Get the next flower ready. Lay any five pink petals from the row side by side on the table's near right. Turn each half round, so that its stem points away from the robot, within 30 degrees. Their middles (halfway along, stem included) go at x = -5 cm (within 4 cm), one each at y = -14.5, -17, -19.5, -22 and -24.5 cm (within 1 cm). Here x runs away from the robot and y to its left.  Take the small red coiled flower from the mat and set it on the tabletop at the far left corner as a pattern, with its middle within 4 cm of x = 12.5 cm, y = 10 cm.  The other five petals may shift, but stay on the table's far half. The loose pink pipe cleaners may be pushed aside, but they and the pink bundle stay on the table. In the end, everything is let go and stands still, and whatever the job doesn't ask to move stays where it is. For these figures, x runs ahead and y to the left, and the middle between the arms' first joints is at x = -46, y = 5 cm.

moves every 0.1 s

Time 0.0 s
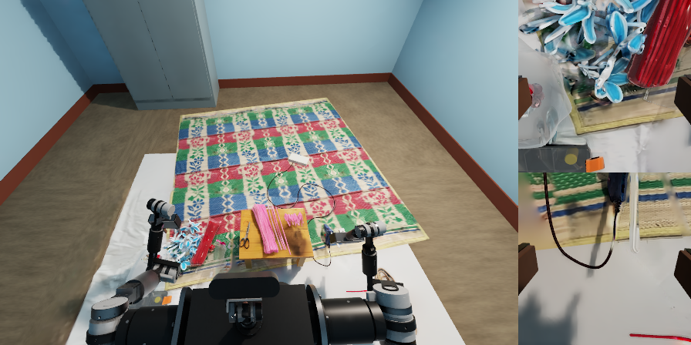C549 R602796379499597526600501502074e627790316 L367789395499600501600501499075e362777339

R493489504
R485478508502499500500
R476465515504499500500
R470457518504499500500
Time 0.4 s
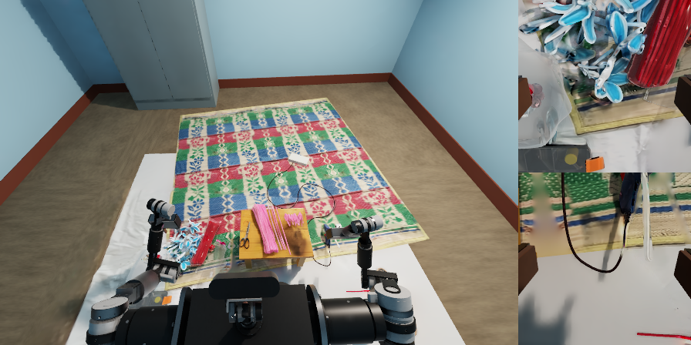C549 R594785383499596529600501503074e621786328 L367789395499600501600501499075e362777339

R464458522505498500500
R460463524505498500500
R456472526505498500500e474477537
R452480527505498500500e473480529
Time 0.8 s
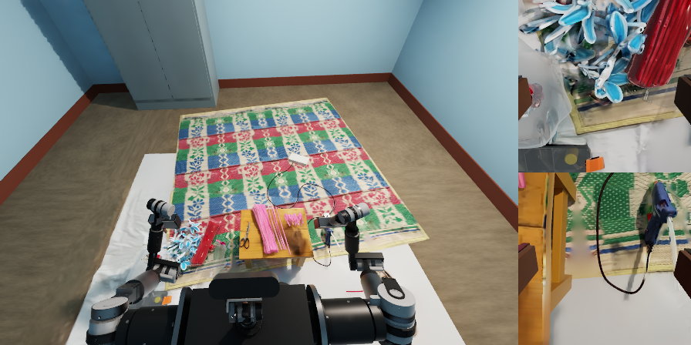C549 R576771393498594535600501506074e609776345 L367789395499600501600501499075e362777339

R451487527504498500500
R450491528504498500500
R452492526504498500500
R453493524504498500500
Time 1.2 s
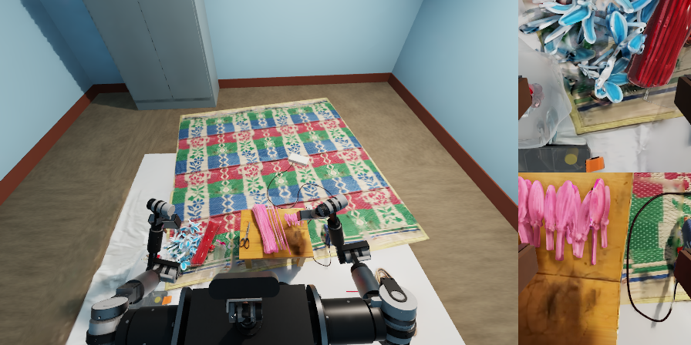C549 R555768404496591541600500508074e595771351 L367789395499600501600501499075e362777339

R465495518503499500500
R477496512502499500500
R488498507
R497500502
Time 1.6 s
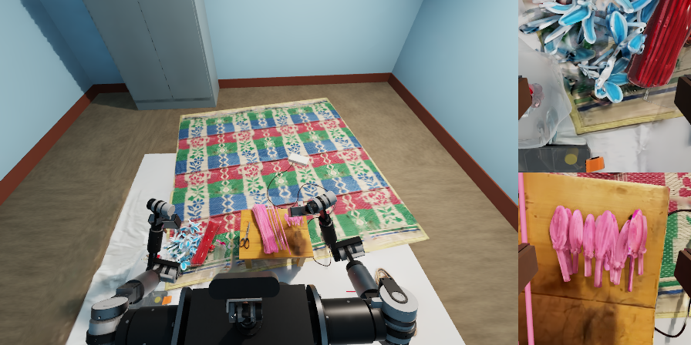C549 R546766408496590543600500510074e589769353 L367789395499600501600501499075e362777339

hold
hold
R499505497496501500487
R499510494491501499487
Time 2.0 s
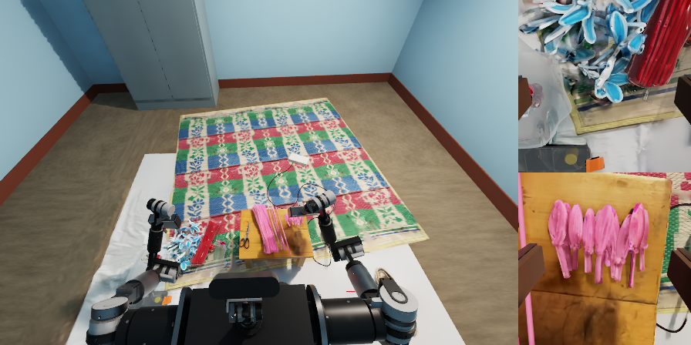C549 R546768407496592539600500509065e588769353 L367789395499600501600501499075e362777339

R498516491484502499473
R497521489480502499476
R497521489481502499471
R498519489482502499478
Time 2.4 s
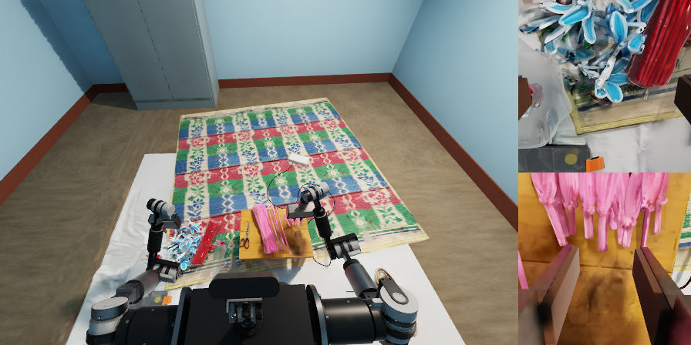C549 R546776403499599515600500506029e584767355 L367789395499600501600501499075e362777339

R498514492486502500482e487498499
R498510495491501500488e488499498
R498505497495500500495
hold
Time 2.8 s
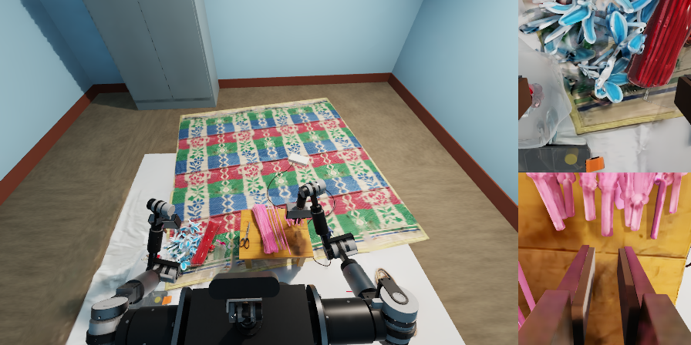C549 R545780400500600500600500504012e580766354 L367789395499600501600501499075e362777339

hold
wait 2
R500506500
R500513500500498500500
R500519499
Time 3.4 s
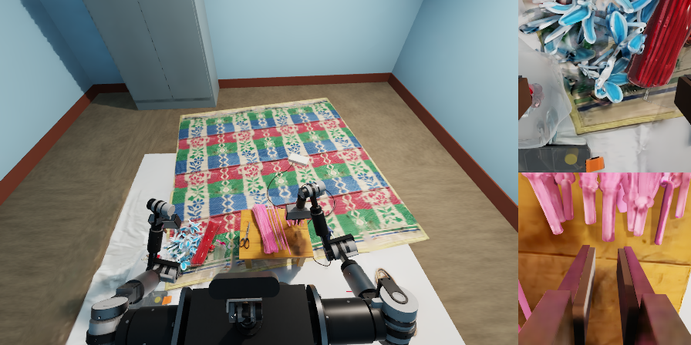C549 R545784401500600500600500506011e581768353 L367789395499600501600501499075e362777339

R499522499500498500500
R499517499
R500512499
R501508500
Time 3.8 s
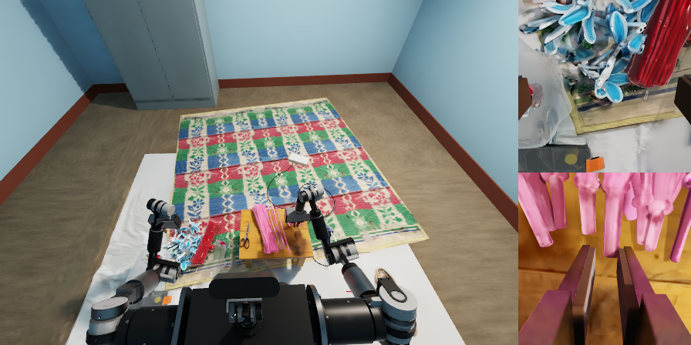C549 R544790400500600500600500508011e582771350 L367789395499600501600501499075e362777339

R501505500
R500502500
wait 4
R500501500
hold
R500502500
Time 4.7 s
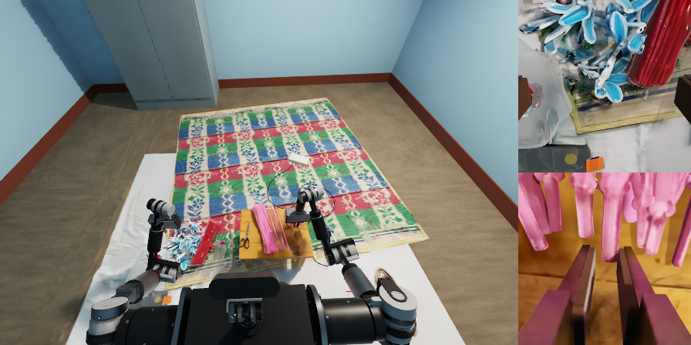C549 R545792400500600500600500508011e582772350 L367789395499600501600501499075e362777339

hold
hold
R500501500
R500502500
hold
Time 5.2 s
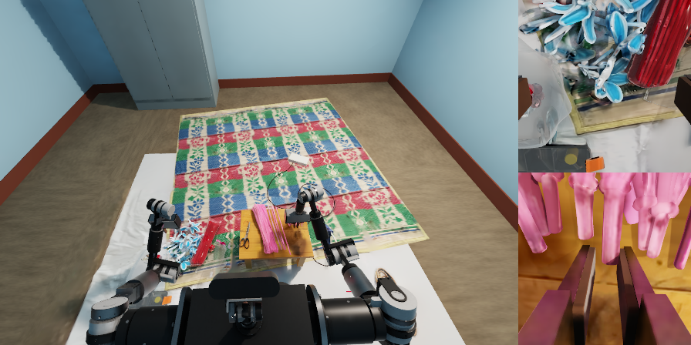C549 R544792400500600500600500508011e582772349 L367789395499600501600501499075e362777339

hold
R500501500
R500502500
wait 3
R500499500
R500498500
hold
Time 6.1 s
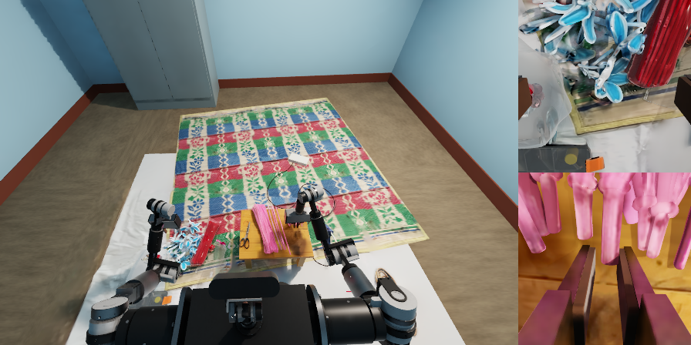C549 R545792400500600500600500508011e582772349 L367789395499600501600501499075e362777339

hold
R500500502
R500500504
R499500504
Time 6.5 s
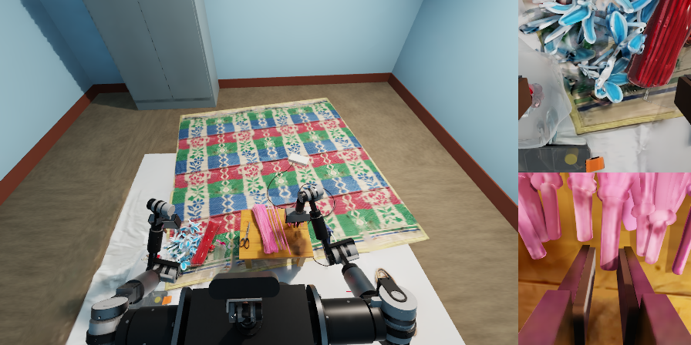C549 R545792401500600500600500508011e582772350 L367789395499600501600501499075e362777339

R499500504
R500500502500500500495
R500500501500500500495
R500500500500500500495
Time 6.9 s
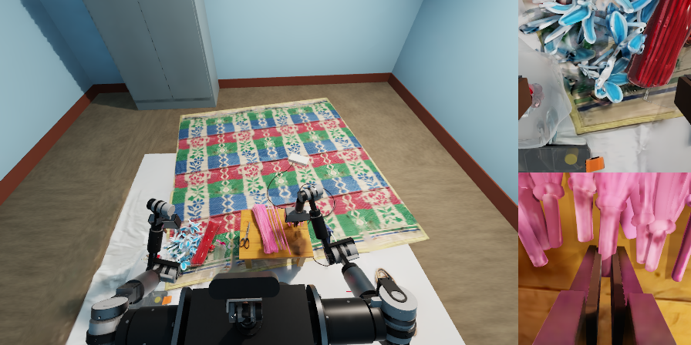C549 R544792402500600500600500507005e582771350 L367789395499600501600501499075e362777339

R500500500500500500495
hold
hold
hold
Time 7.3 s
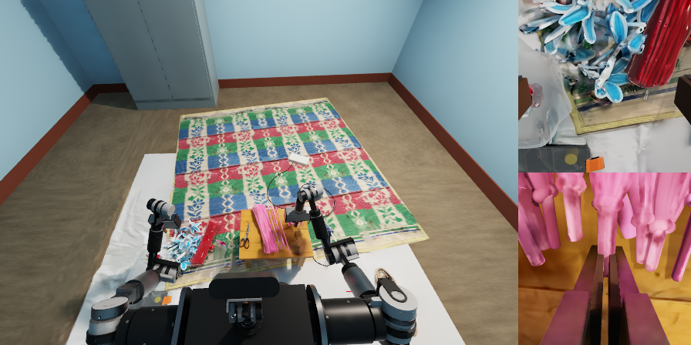C549 R544792402500600500600500507002e582771350 L367789395499600501600501499075e362777339

R500498500500500500507
R500497500
R500495500
R500494500
R500490500
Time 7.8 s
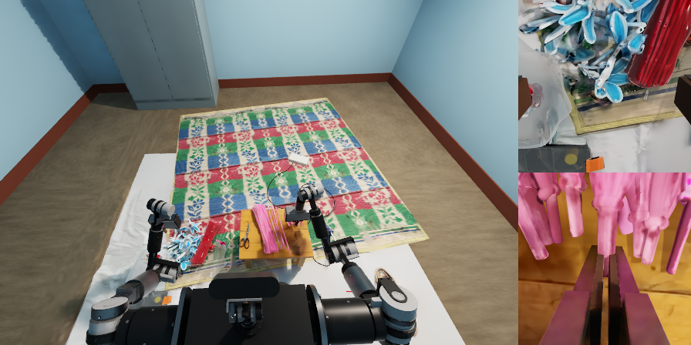C549 R545790402500600500600500508002e581770351 L367789395499600501600501499075e362777339

R500486500
R499488501
R499491501e492497501
R500495500e493499499
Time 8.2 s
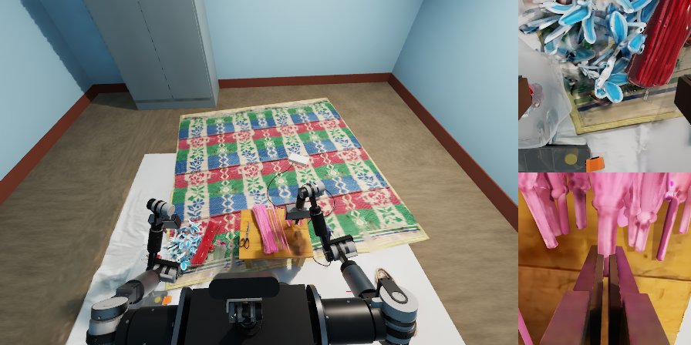C549 R544785402500600500600500507002e580768353 L367789395499600501600501499075e362777339

hold
hold
hold
R502500499502488501500
R503500497504476502500
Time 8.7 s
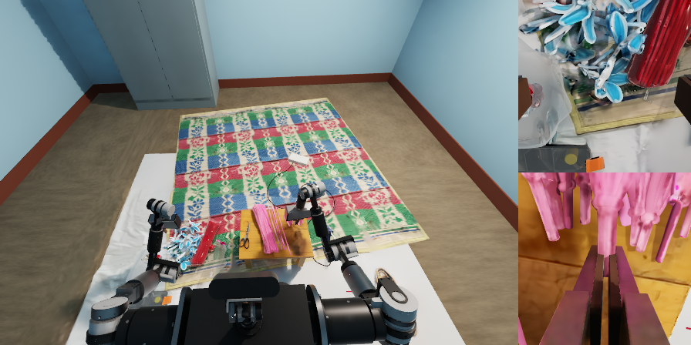C549 R545785402498600502598501521002e582769352 L367789395499600501600501499075e362777339

R506500495507464502500
R508500494508455502500
R509501494508454500500
R508501494509454499500
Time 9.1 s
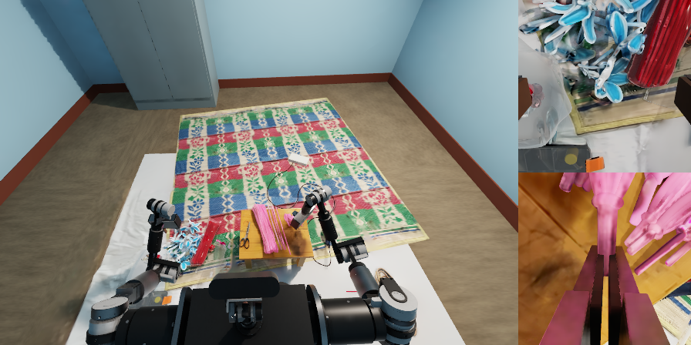C549 R547785399492599511563497578002e595771352 L367789395499600501600501499075e362777339

R508500494508454497500
R509500494507454495500
R509500494506453494500e525496502
R509500494505453493500e522494502
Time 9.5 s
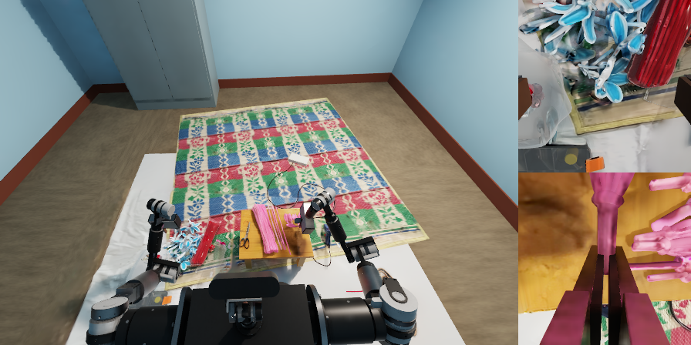C549 R551785396489598514493485599002e608770352 L367789395499600501600501499075e362777339

R508500494505453493500
R509500494505453493500
R509500494505453493500
R509499494505453493500
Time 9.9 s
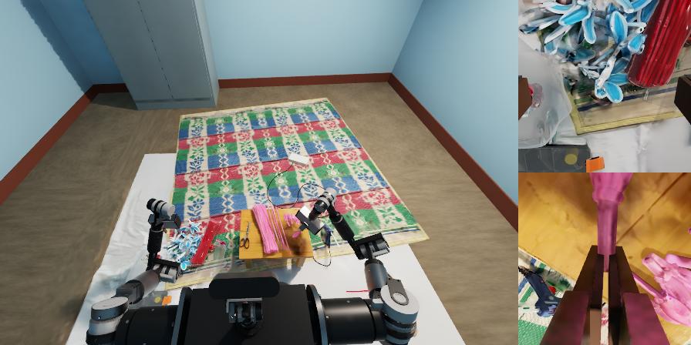C549 R554785394489598514427483566002e618765354 L367789395499600501600501499075e362777339

R509500493502454492500e512491504
R509501493499454490500e504491506
R506505494494458490500
R507508495490462490500
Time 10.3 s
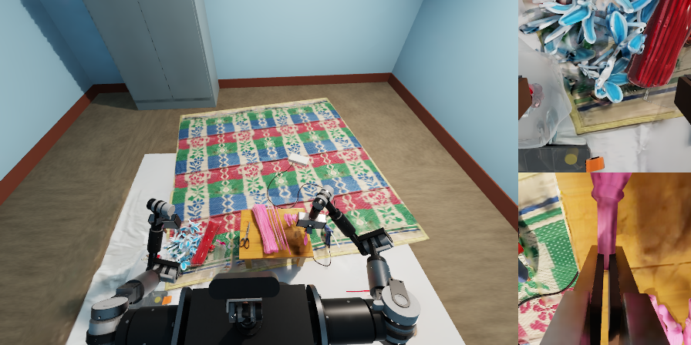C549 R557786391495600506401495512002e621761357 L367789395499600501600501499075e362777339

R504511497494480494500
R501513500499497499500e491514492
R500511500e489519489
R499508499
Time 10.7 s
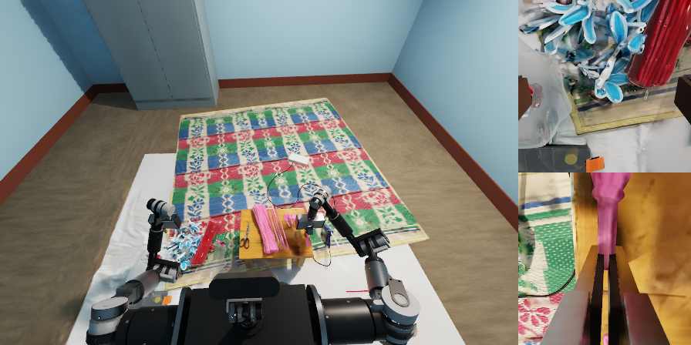C549 R558791391500600500400500494002e619763356 L367789395499600501600501499075e362777339

R500504499500500500514
R500501500500500500509
hold
hold
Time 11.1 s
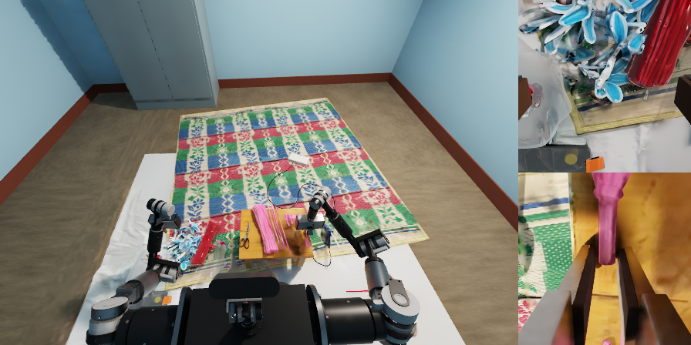C549 R558792390500600500400500494012e619763356 L367789395499600501600501499075e362777339

hold
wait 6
R500493500
R500486500
R496483503505517505500
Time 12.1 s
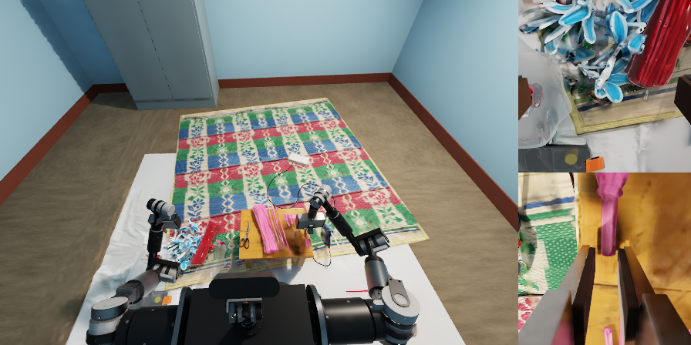C549 R558788391498600502400498500012e617763356 L367789395499600501600501499075e362777339

R492483506510534509500e487520487
R490491507507542510500e477525484
R488497507503547510500
R489499507498548508500
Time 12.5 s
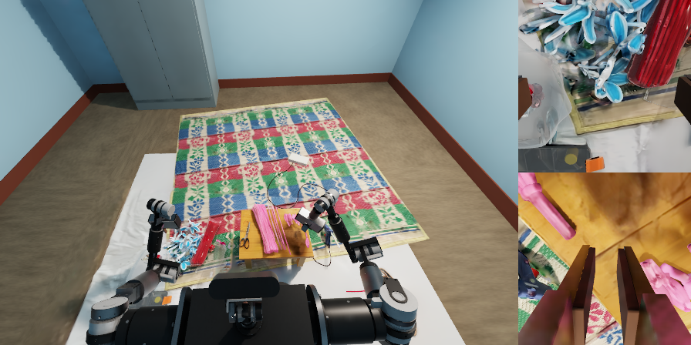C549 R554784394491599514423484561012e609771351 L367789395499600501600501499075e362777339

R489499506495548508500
R489498506495548508500
R489498507495548507500
R489499507495548507500
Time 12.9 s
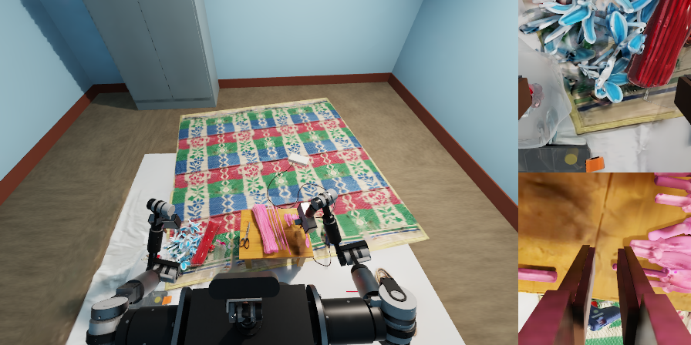C549 R550783397490599514488485598012e595774349 L367789395499600501600501499075e362777339

R489499507495548507500
R489499507494548506500
R488499507493547505500
R488498506492547503500
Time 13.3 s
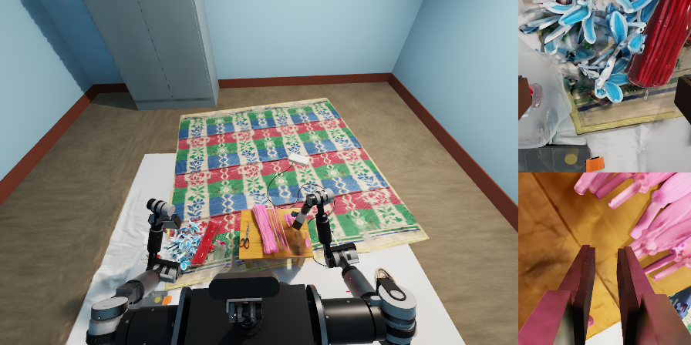C549 R545783401492599511560496580011e580773347 L367789395499600501600501499075e362777339

R489498506491548502500
R489498507492546500500
R490498506492543498500
R492498504494532498500
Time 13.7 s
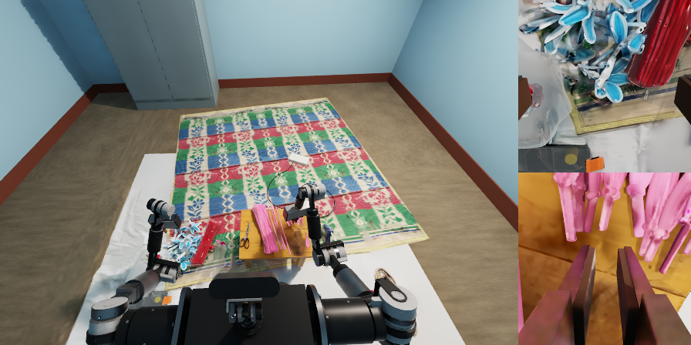C549 R541783403498600502597501525011e566768348 L367789395499600501600501499075e362777339

R494498503496522498500e493491506
R497499502498511499500e501495505
hold
hold
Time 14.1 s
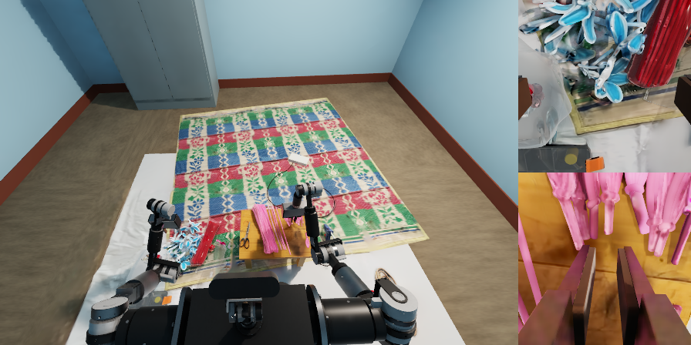C549 R540782404500600500599500511011e565766349 L367789395499600501600501499075e362777339

hold
R501506496
R502512493
R502516492500501500500
R502519491
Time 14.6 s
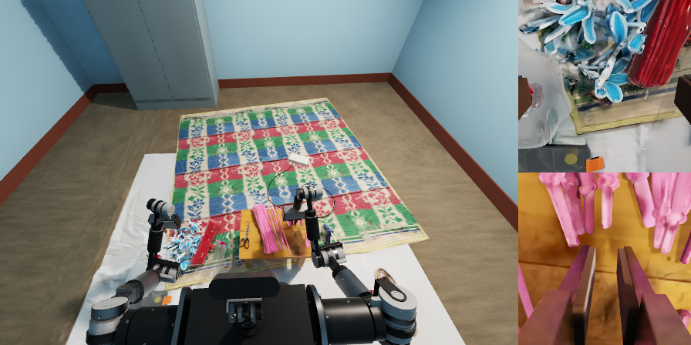C549 R541787401500600500599500511011e566770346 L367789395499600501600501499075e362777339

R501516494
R500511498e510506498
R500507500e511504501
R501505500
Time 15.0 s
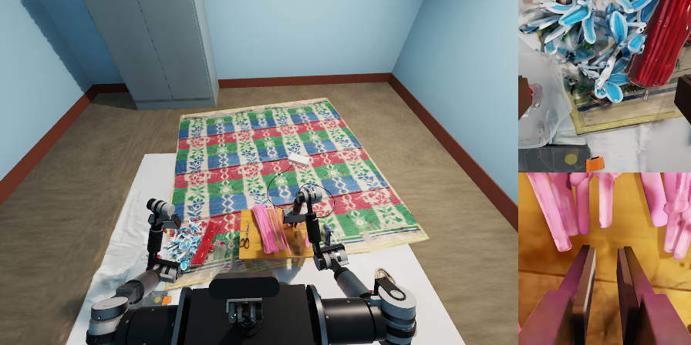C549 R541792400500600500599500511011e568772344 L367789395499600501600501499075e362777339

R500503503
R500501506
R500500507
R499500507
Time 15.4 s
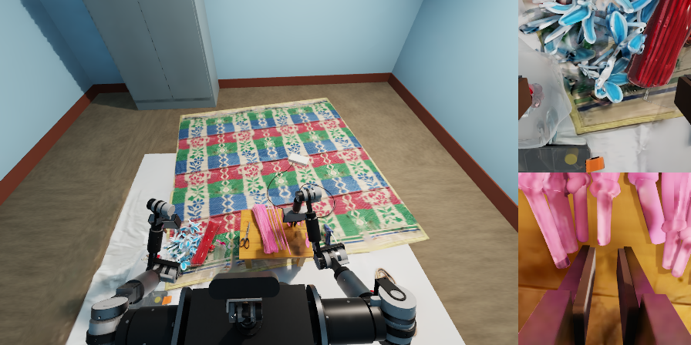C549 R541792403500600500599500510011e569772345 L367789395499600501600501499075e362777339

R499500507
R500500507e507496507
R500500507e508496507
R500500507
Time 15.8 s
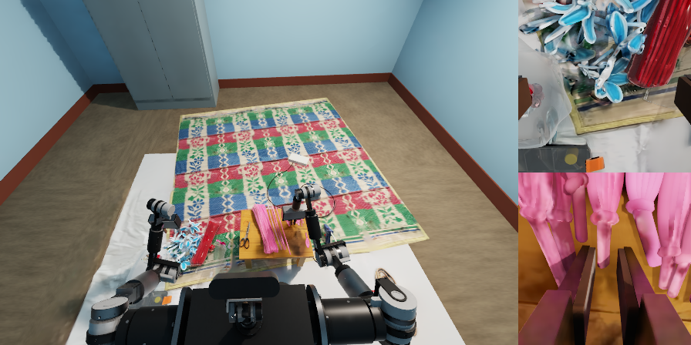C549 R541792405500600500599500511011e570770347 L367789395499600501600501499075e362777339

R500499503500501500495
R500499501500501500495
R500500500500500500495
R500500500500500500495
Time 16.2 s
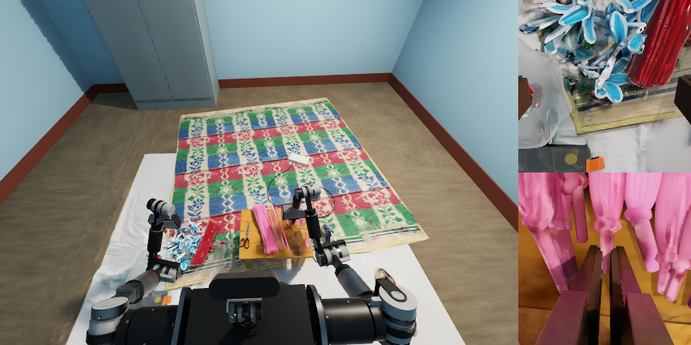C549 R541792406500600500600500510004e570770348 L367789395499600501600501499075e362777339

hold
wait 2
R500499500500500500507
R500497500
R500495500
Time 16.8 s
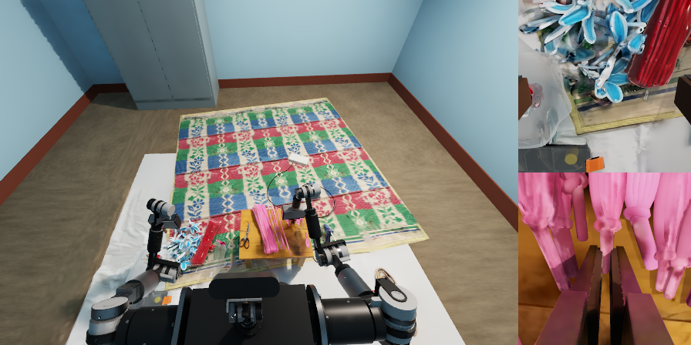C549 R541791406500600500600500510004e570769348 L367789395499600501600501499075e362777339

R500494500
R500490500
R500486500
R500488501
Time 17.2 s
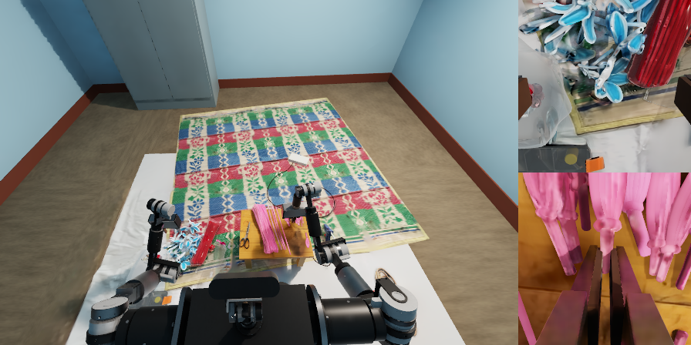C549 R541787406500600500600500510004e570767350 L367789395499600501600501499075e362777339

R500491501e505495506
R499495500e505497504
hold
hold
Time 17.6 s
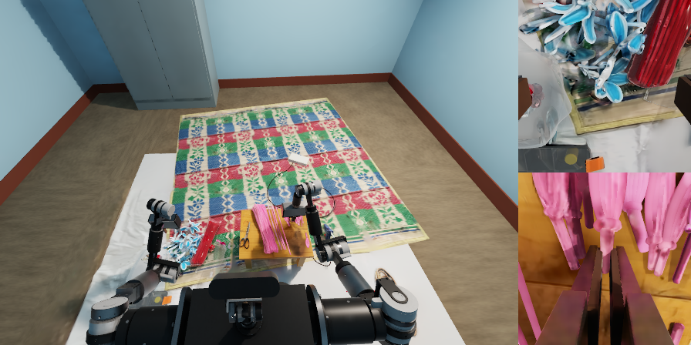C549 R540785406500600500600500510004e572766351 L367789395499600501600501499075e362777339

hold
R502500498502489501500
R503500496504477502500
R505500494507464502500
R506500492509455502500
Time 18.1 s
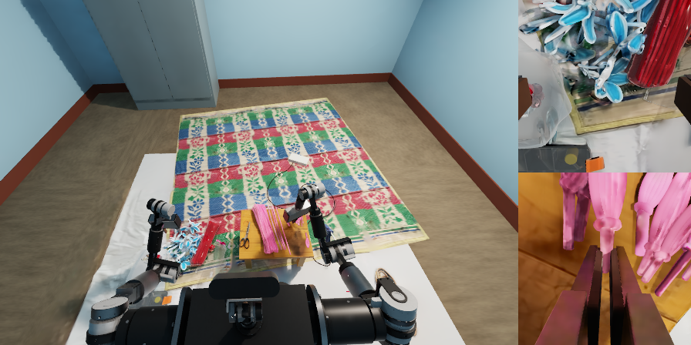C549 R542785404495600507586501552004e579769351 L367789395499600501600501499075e362777339

R507501491508453500500
R507501491508453498500
R508500492508454496500
R508500492507454495500
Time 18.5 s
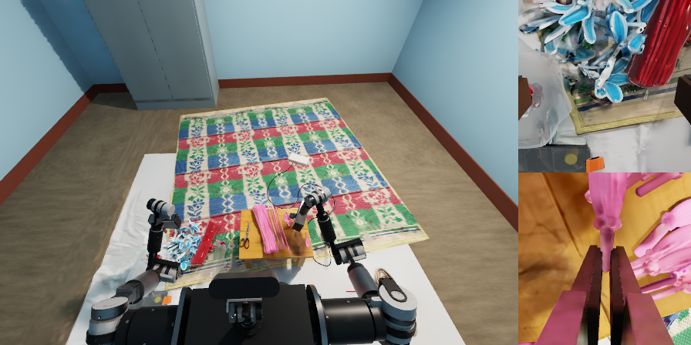C549 R544785400490599513529490595004e593772351 L367789395499600501600501499075e362777339

R508500492506454494500
R508500491505454493500
R507500491505453493500
R507500492505453493500
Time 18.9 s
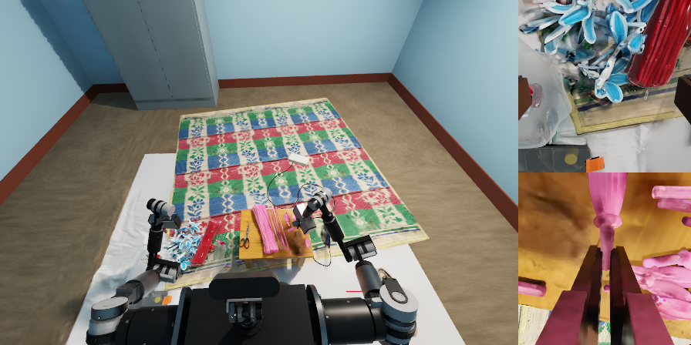C549 R547785396490598514456483588004e605769353 L367789395499600501600501499075e362777339

R508500492505453493500
R508500492505453493500e519493502
R508500492502453492500e512491505
R506500491498453490500
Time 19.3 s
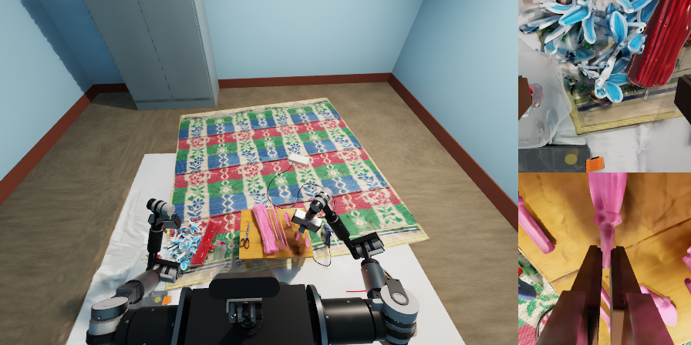C549 R550785393490599512411486542004e613766355 L367789395499600501600501499075e362777339

R506504492494458490500
R506509493491464490500
R504512496494481494500e491501501
R501513500498496498500e490513492
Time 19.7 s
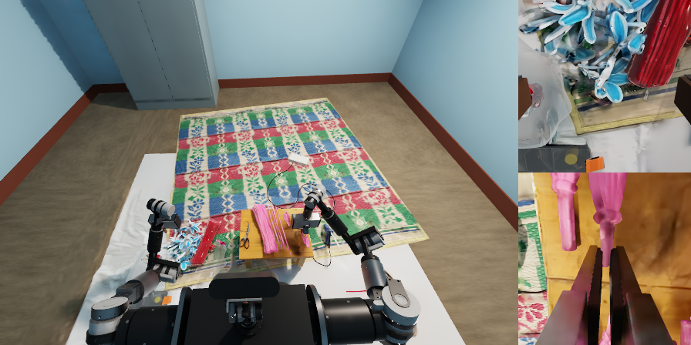C549 R552789390501600500400501494004e613762358 L367789395499600501600501499075e362777339

R499511499
R499507499
R500504500500500500514
R500501500500500500507e497505497
